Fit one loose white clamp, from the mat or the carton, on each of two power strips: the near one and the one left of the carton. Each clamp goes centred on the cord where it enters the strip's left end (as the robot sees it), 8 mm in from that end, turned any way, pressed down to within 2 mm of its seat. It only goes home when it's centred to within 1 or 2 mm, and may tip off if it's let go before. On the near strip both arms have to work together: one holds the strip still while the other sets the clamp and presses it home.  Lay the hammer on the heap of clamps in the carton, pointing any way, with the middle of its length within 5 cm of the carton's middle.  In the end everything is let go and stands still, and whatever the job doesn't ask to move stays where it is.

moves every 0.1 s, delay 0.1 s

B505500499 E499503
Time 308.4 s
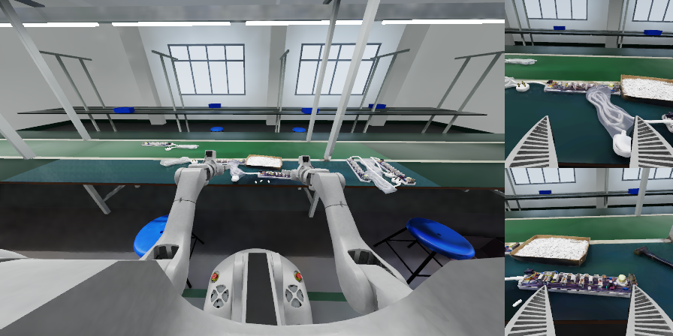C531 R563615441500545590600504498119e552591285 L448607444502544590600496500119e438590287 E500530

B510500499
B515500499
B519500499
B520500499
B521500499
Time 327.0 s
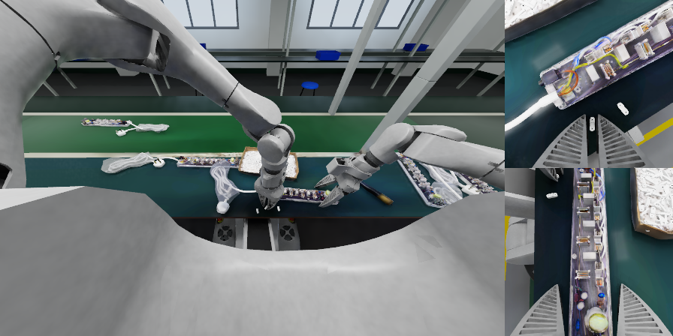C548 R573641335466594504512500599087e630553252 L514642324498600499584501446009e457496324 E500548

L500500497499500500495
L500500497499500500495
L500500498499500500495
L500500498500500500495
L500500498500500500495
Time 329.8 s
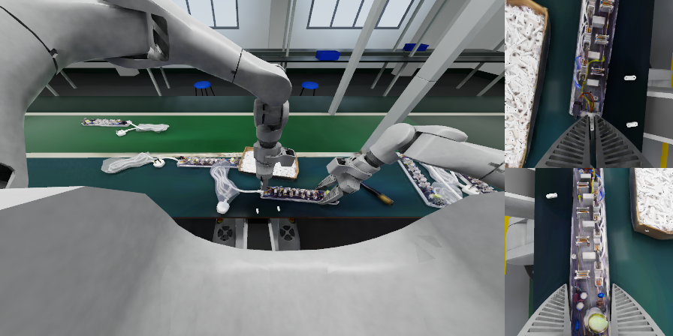C548 R573641335465594505512500599062e630554251 L512632340497600500499500400006e455493323 E500548

L504502501500508499500
L502501500500504500500
L502499500e505495498
hold
L503499501
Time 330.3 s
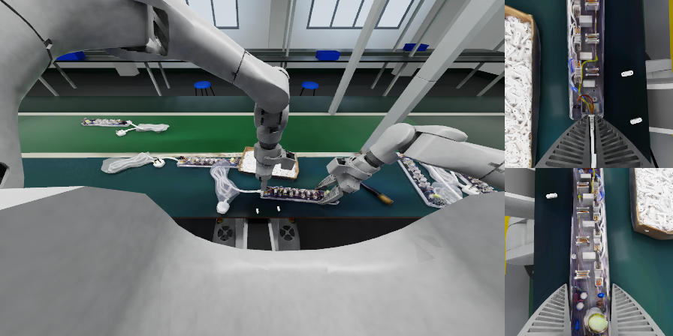C548 R573641335465594505512499599062e630554251 L513632340497600500492500400006e457491322 E500548

L502499501
hold
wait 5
L500503499
L501505499
L501506499
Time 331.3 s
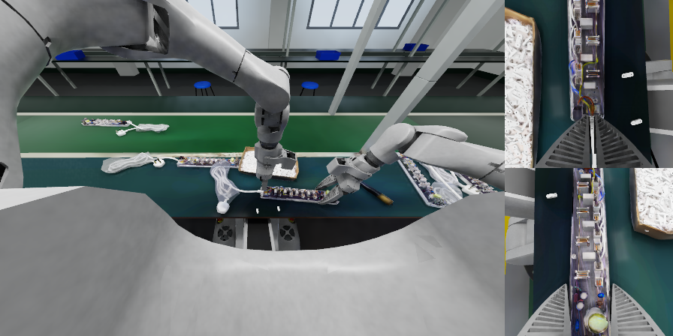C548 R573641335465594505512499599062e630554251 L513633340497600500492500400006e457491322 E500548

L501506500
L500505500
L500504501e505497498
L500504501e505496498
L503501503
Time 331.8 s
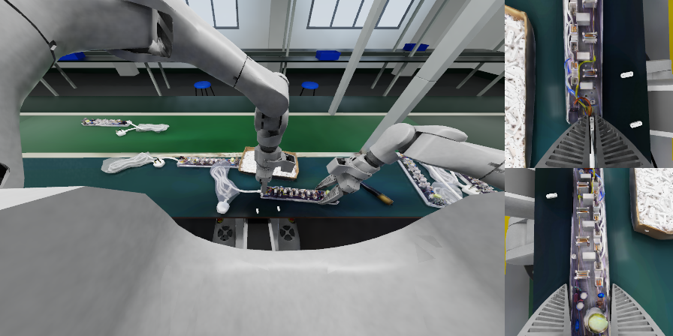C548 R573641335465594505512499599062e630554251 L513635339497600500492499400006e459491322 E500548

L501501503
L500502503
L500503503
L499504503
L500500500
hold
L500499501
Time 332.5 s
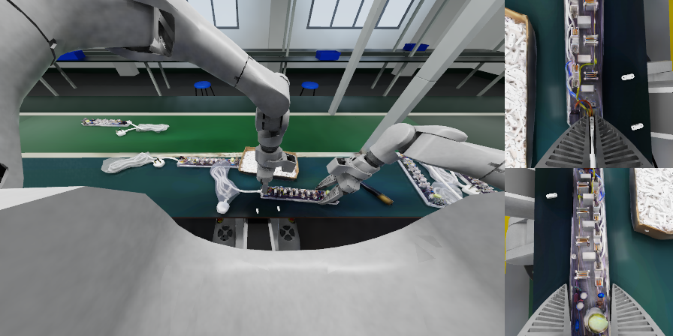C548 R573641335465594505512499599062e630554251 L514635339497600500492500400006e459491322 E500548

L499500501
hold
L499497501
L499495502
L499495503
L498497503
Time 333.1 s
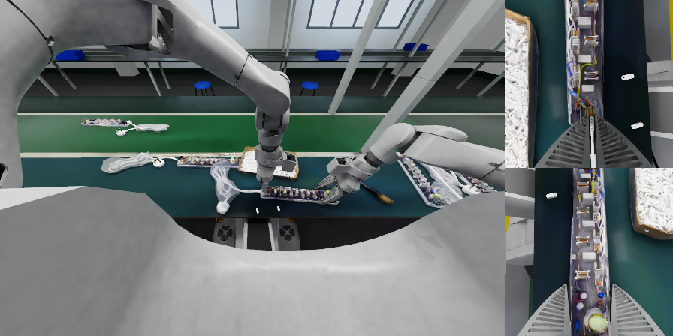C548 R573641335465594505512499599062e630554251 L514634339497600500492500400006e459490322 E500548

L498499503
L498501503
L498502502
L499503501
L499502502
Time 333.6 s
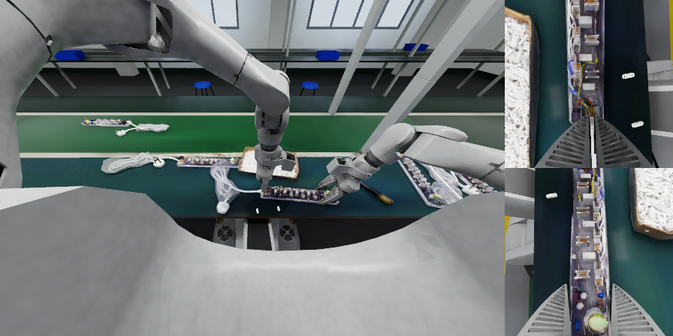C548 R573641335465594505512499599062e630554251 L513635339497600500492500400006e459490322 E500548

L499501502
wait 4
L500500502
L501500502
L501501501
L501502500
